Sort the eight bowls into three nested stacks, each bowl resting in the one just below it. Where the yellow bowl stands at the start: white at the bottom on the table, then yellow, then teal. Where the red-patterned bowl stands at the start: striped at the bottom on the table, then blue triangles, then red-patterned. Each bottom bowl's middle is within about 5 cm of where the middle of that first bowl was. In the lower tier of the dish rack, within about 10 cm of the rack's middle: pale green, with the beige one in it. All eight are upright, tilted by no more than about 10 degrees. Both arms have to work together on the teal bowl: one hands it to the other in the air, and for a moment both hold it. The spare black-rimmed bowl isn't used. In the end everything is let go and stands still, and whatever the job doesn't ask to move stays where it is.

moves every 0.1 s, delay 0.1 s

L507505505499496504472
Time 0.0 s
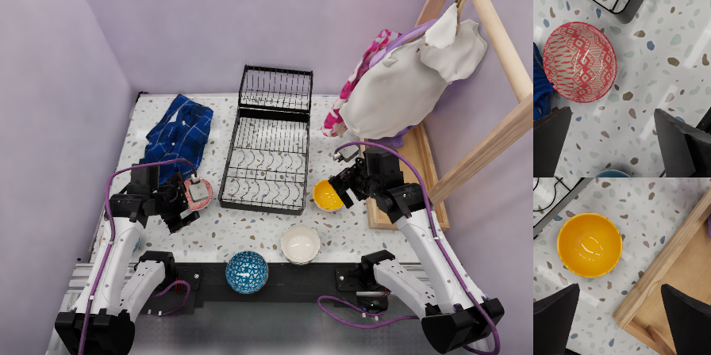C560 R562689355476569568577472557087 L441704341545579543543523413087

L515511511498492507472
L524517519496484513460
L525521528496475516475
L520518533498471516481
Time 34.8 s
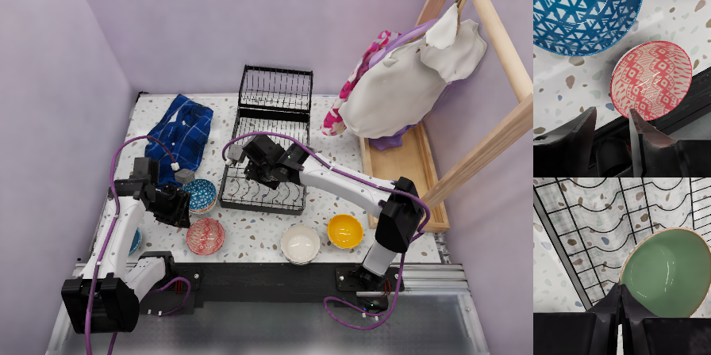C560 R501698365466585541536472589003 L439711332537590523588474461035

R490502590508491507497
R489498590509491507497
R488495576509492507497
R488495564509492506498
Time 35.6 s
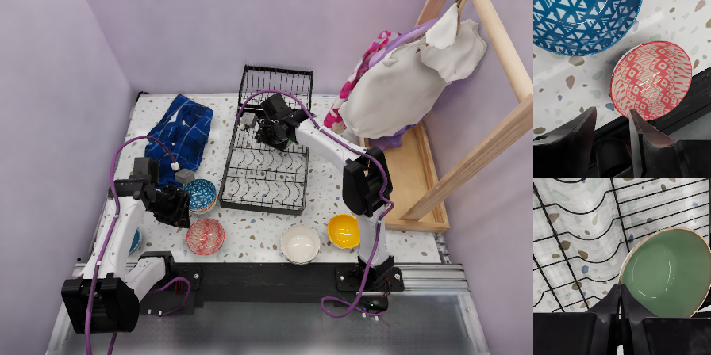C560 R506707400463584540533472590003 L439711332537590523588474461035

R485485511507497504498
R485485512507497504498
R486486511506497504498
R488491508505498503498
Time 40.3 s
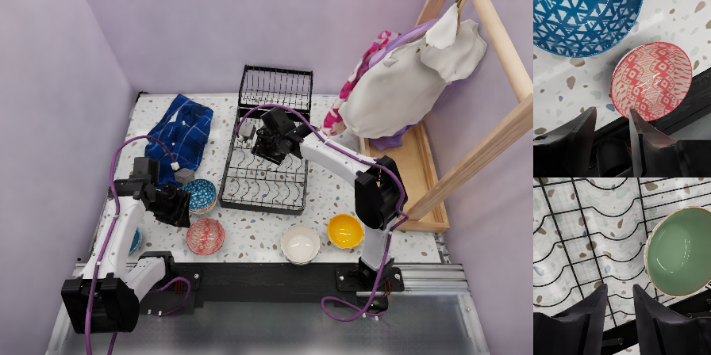C560 R503705386456580541530471591029 L439711332537590523588474461035

R516490411499504507500
R516495413499505508500
R517497413499506508500
R519498413498506508500
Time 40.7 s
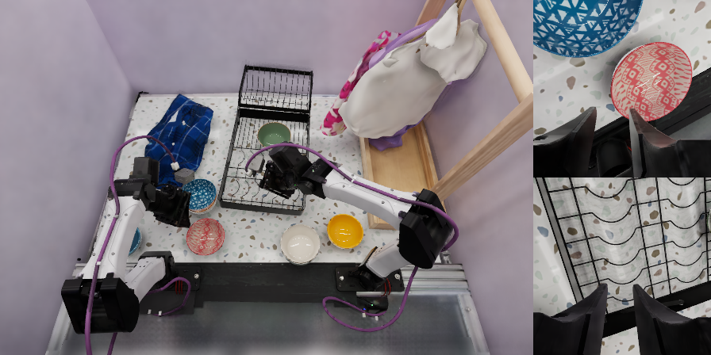C560 R508704356450578538530474592029 L439711332537590523588474461035

R519498414498507507500
R521500416498508506500
R525504418497509504505
R530509421497510501505
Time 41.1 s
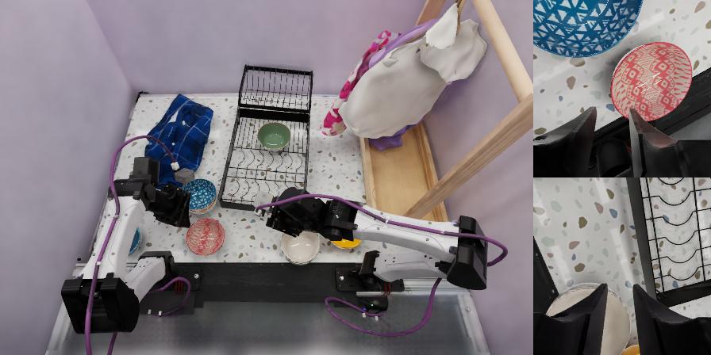C560 R510702327441572536529477593030 L439711332537590523588474461035

R531510439497512499500
R530510455499514498500
R526509482500515497500
R522507499502514497500
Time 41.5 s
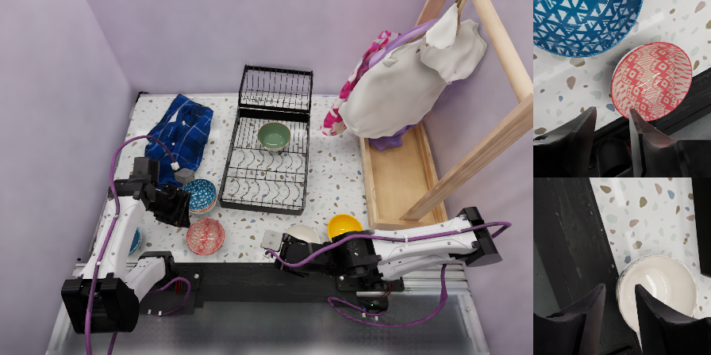C560 R513703303438572532529483594033 L439711332537590523588474461035

R517505509503511497500
R515505510504508496500
R514505509504506496500
R513505508503505496500
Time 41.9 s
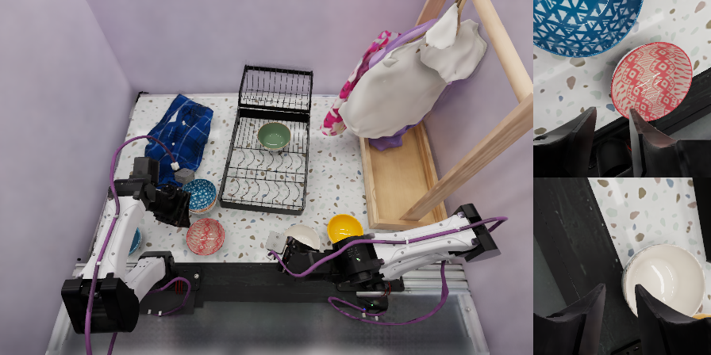C560 R515703303440572536536483592033 L439711332537590523588474461035

R512504507503503496500
R508502504502501497500
R505500502
hold
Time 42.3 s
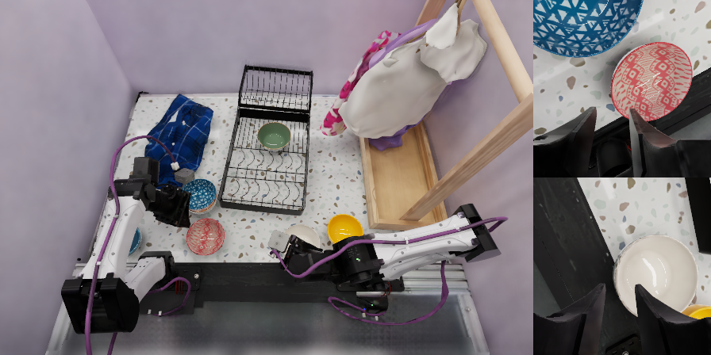C560 R518705305444573540539480590033 L439711332537590523588474461035

hold
hold
R498500499
R498500499
R498500499
R498500499
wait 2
R498500499
R498512499498500499500 L502513500500500499500
R498525499497500498500 L504526500500500498500
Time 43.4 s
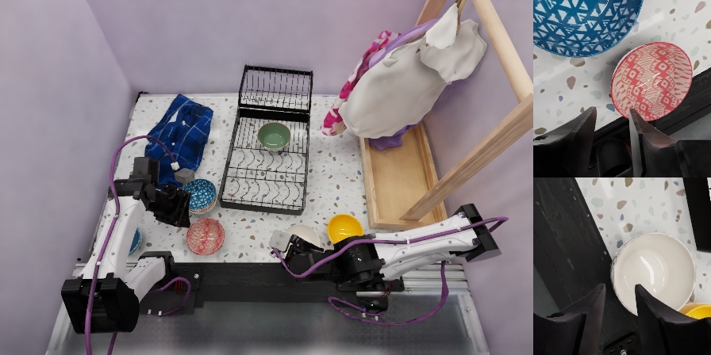C560 R519704305445573541539479590033 L439711332537590523588474461035

R499531500497500498500 L506533498
R498530501497500499500 L508535495
R495517501 L508523498
R493508500498499502500 L506515500
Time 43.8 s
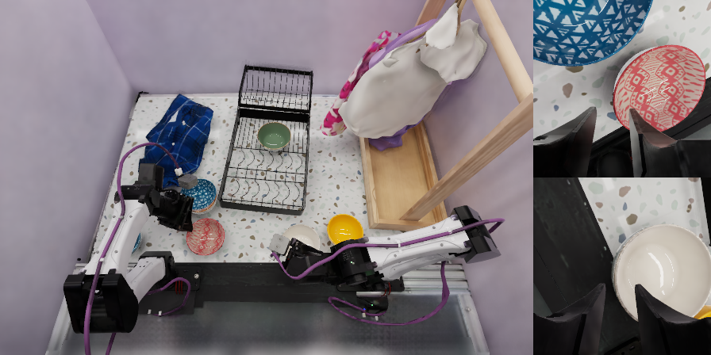C560 R520714305448575540538479590033 L440719331537590522588473460035

R493502499 L503509500
R495501500 L502508498
R497502500 L502508496
R498502500 L502508495
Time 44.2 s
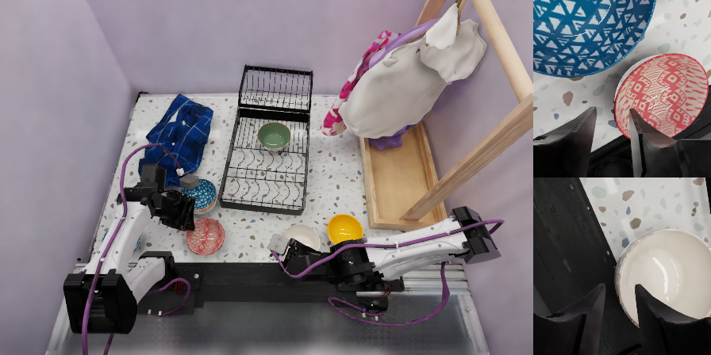C560 R519714305446574539539481590033 L441720333538589525588474460035

R499502500 L502508494
R499502500 L502508493497500499500
R499502500 L502507494
L502503497
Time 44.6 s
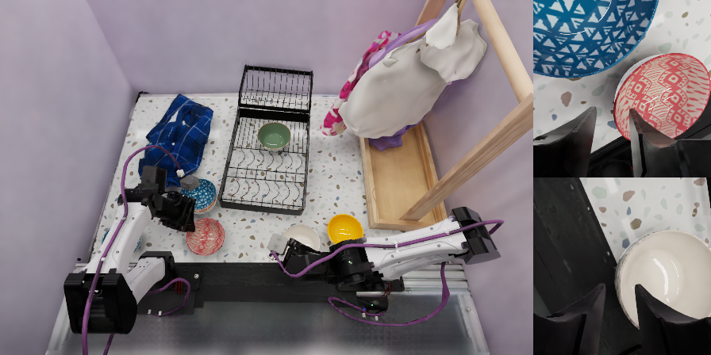C560 R519715305446575538538481590033 L441721332538589524588474460035

L501501499
hold
hold
hold
R500500500500500500466 L501500499500500499465
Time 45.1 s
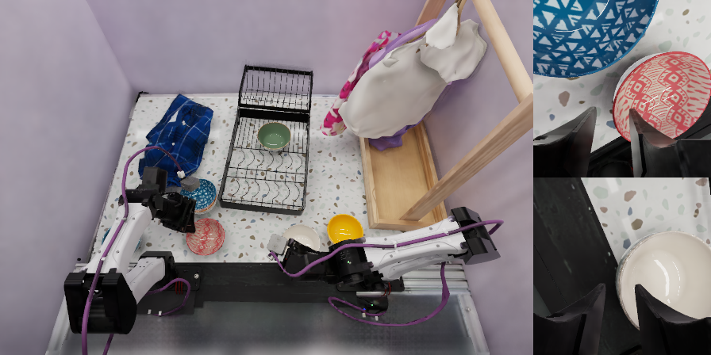C560 R518715305446575538538481591033 L441722332538590523588473460035

R500500500500500500466 L501500499500500499465
R501500500500500500477 L501500499500500499477
hold
hold
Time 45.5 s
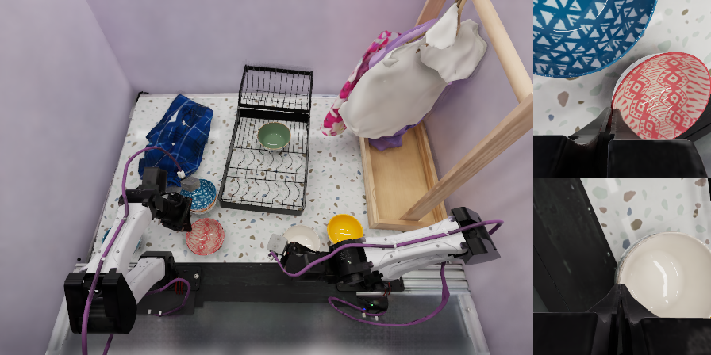C560 R518715305446575538538481591002 L441722331538589523588473460003

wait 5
R501498500 L501498500
R501496500 L500496500
R501481500 L499483502
R501466500 L498470504
R500444501500502501498 L494451515500495500498
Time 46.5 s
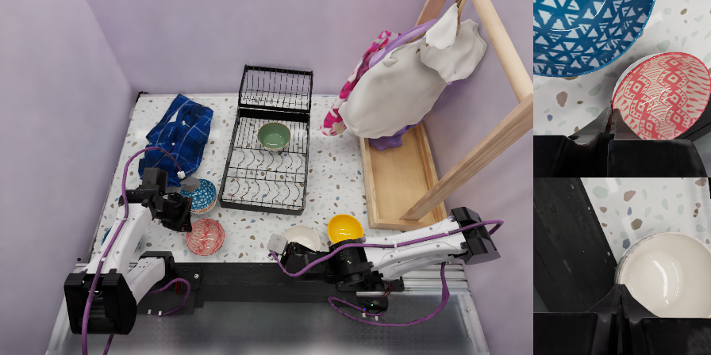C560 R519715305447576538537481591002 L441721331539589523588472460003

R496425503501504503498 L490436528500489501498
R494428516501505504498 L484431538499482501498
R496442528502505502498 L481432540496477501498
R496465553503506498498 L479438538495475501498
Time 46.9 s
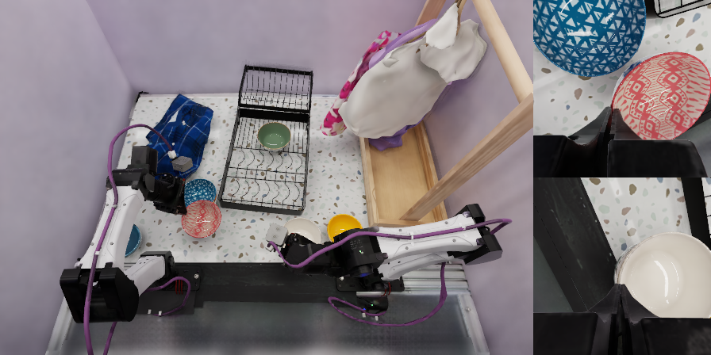C560 R516696306444574537540485590002 L439704341537588529590473467003

R493478568503504496498 L478442535494474502498
R484481579503502498498 L481462527494478502498
R475480582503499502498 L483479521494481502498
R466477583505497505498 L485508515495483502498
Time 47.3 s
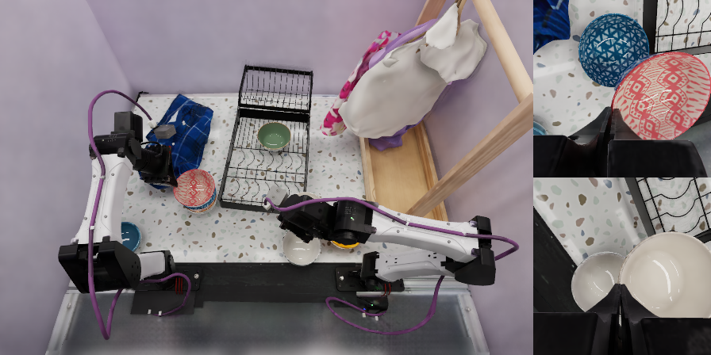C560 R519693327456579543552483584002 L435688354531589534595472486003

R461474586506496508498 L485526515495483503498
R460472588507497509498 L486533516498484503498
R461471591508498509498 L487536519500485503498
R463471593509499508498 L488522519503488503498
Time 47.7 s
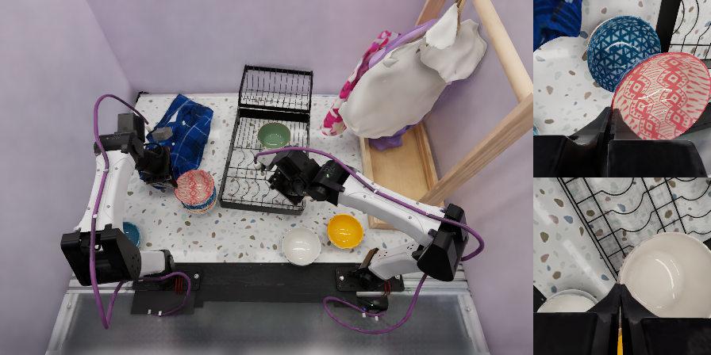C560 R513693352459581543556485582002 L433696355527591531596472499003

R464471594509499508498 L489509518505491504498
R467473595509500507498 L490499516505494504498
R469473595509501507498 L491497513504495503498
R473481588508501506498 L492497509503496503498
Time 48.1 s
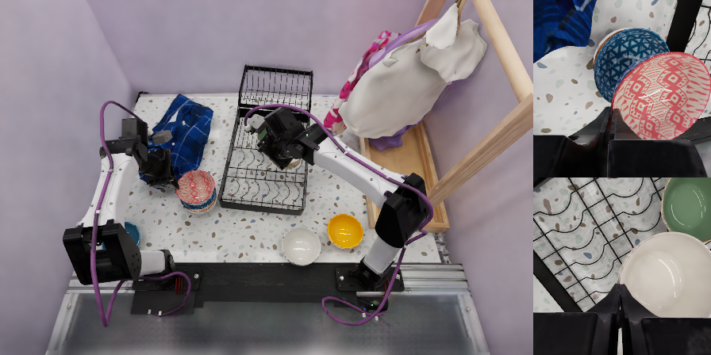C560 R505691379458579545559486579002 L432701357525591533596472504003

R477490579507500504498 L493497508502496503498
R484502557506500503498 L493497507502496502498
R488510540505499502498 L495497506501497502498
R492503522505499502498 L497497505
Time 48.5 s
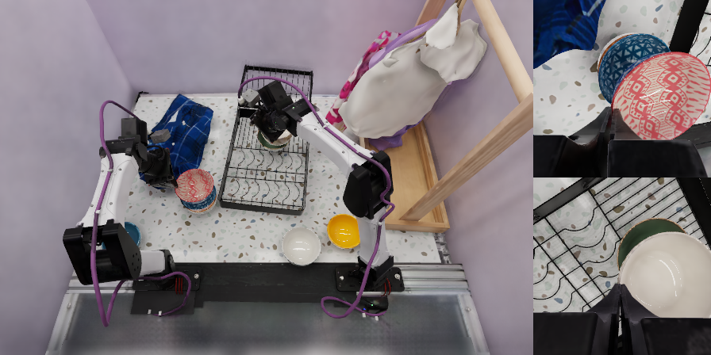C560 R499694401459578548563485577002 L431701358522591534596474507003

R491490517507498504498 L499497504
R491481516509498505498 L500496504
R492478516509498505498 L501495503
R493479515509499505498 L501496502
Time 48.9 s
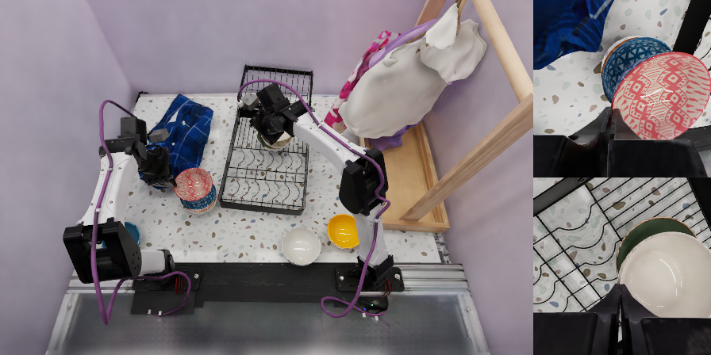C560 R499699402460579546562486577002 L430701359521591535596475508003

R493479515508499505498
R494480514508499504498
R495482511506499504498
R496486508505500503498
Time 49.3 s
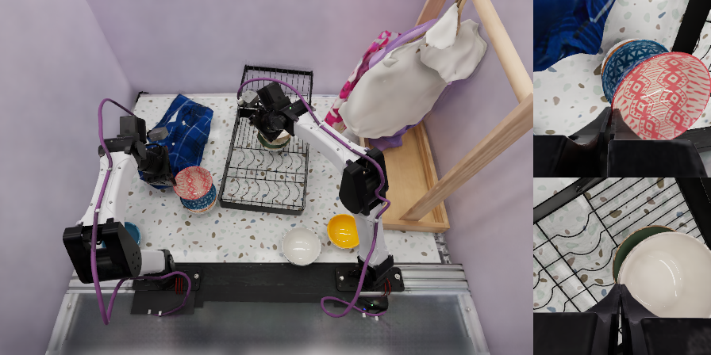C560 R498696405458576549562484577002 L430700360521591536596475508003

R498492503
R499497500
R500498498
R501499498
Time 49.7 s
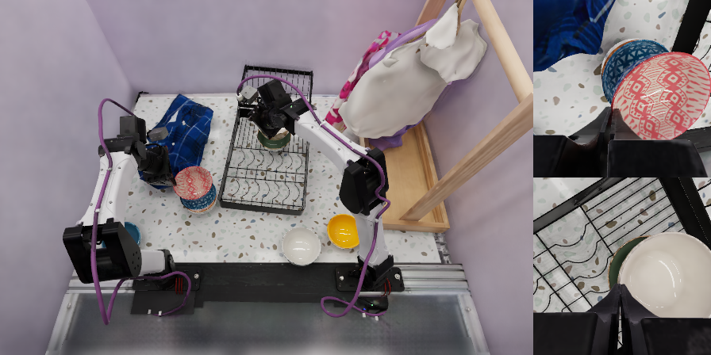C560 R497694407456574552562483577002 L430700360521591536596475508003

R501499498
R501499498
R501499498
R500499498
R500499498
R500499498
R501499498
R500514498498500500498 L501512499
R500530498497500500498 L501523499
R500539498497500500498 L502535499499501501498
R500540499 L502543498
R498525502 L501538500
R496513505 L500532503
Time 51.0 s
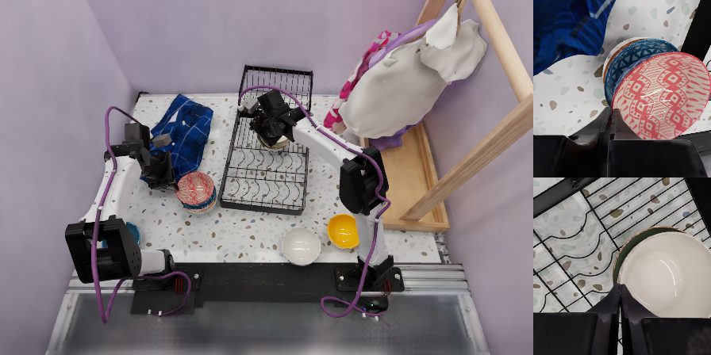C560 R498705405458576549561485577002 L430708358521592533596475508003

R497506505 L499523505
R499506503 L499517504
R500507501 L499512502
R501508500 L499510500
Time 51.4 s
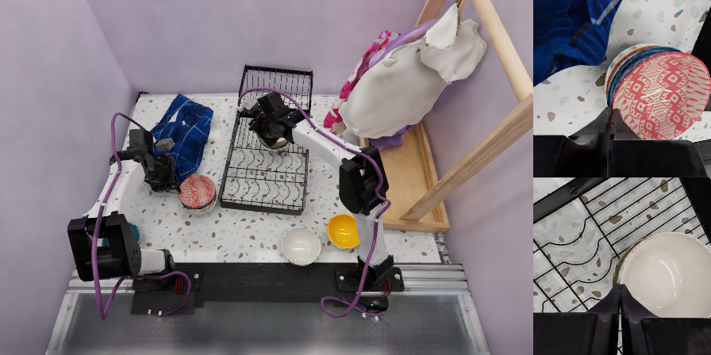C560 R497705406456574551562484577002 L430713359521591535596475508003

R501508500 L499510498
R501508499 L499510497
R501506500 L499510496
R501505501 L499509496
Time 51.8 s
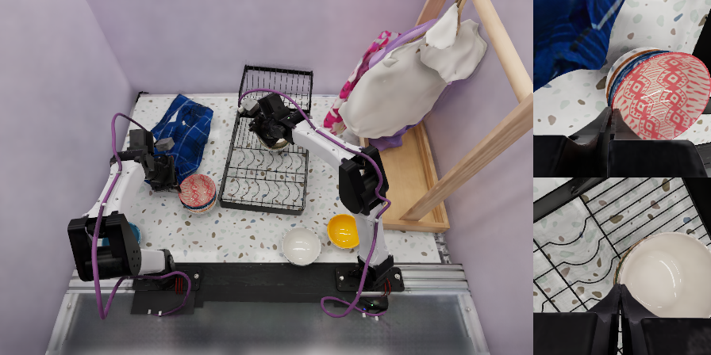C560 R497706406456574550562484577002 L430713360521591536597475507003

R501503501499500500520 L499505498
R500502501499500500520 L499502500
R500502499499500499526 L499501500500499501520
R501502497498500499510 L499501500500499501520
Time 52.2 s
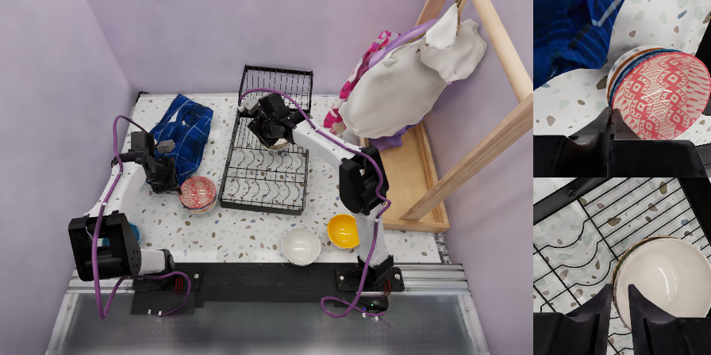C560 R497706407455573551562484577021 L430715359521591535597475507003

R500489494497500498507 L499500499499499501526
R499476493497500498500 L498499498499499501510
R501469482497499498500 L493488495499499501506
R504472471496499497500 L487477492
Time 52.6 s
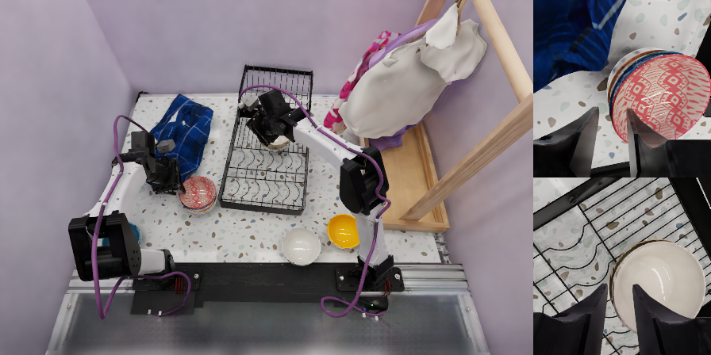C560 R496700408454572553562483576029 L430715360520591536597476507030

R513490445493498495500 L473473479502493501500
R516497425492496495500 L460470468506487502500
R519507408492494494500 L448481451511478505500
R519510407494494495500 L446495437512472506500
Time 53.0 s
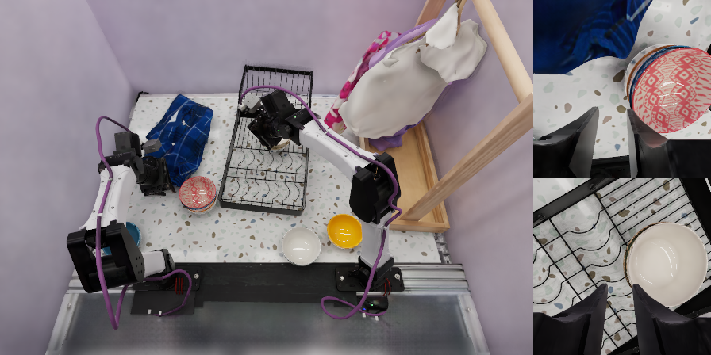C560 R499695395454574549560485579029 L421709356513590542596478517030

R519514410495495496500 L448509431510469506500
R519518413496495496500 L449512435511468507500
R518519416496495496500 L450512441511470509500
R519519417496495496500 L451512443511471511500
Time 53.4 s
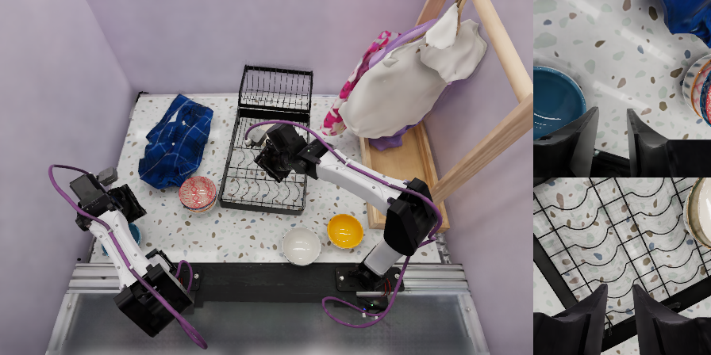C560 R505698367452577542553487584029 L401710335485583553583482553030

R519519417496496496500 L450511447510474512505
R522520417495497495500 L447509450510477515505
R523522416495497494505 L453506461508486514500
R527524416495498492505 L459502471507492514500
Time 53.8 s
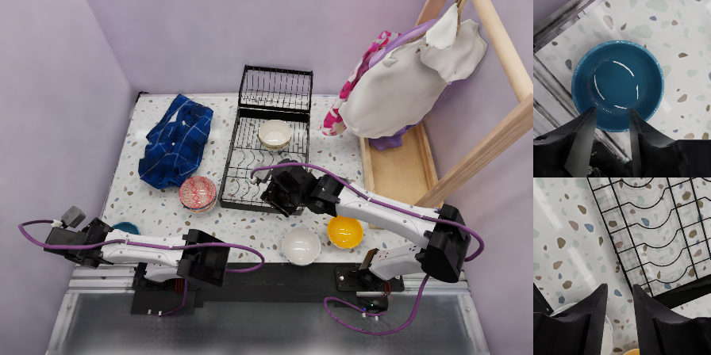C560 R508701341447577537545488589029 L385716315456577547556483581034

R530527419495499491500 L473497488505501511500
R533528423495501489500 L484495499504505509500
R532526439496504489500 L492493505503506507500
R530524453498506489500 L496494505502505505500
